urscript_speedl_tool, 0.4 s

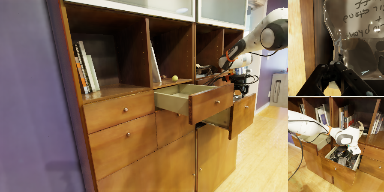R 650 291 971, 9 99 -8, -64 12 76, 57. Camera 474, -2 22 98, 100 8 0

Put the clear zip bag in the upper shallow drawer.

speedl(in_tool([0.036, -0.046, -0.196, 0.00, 0.00, 0.00]), a=5)
rq_move(204)
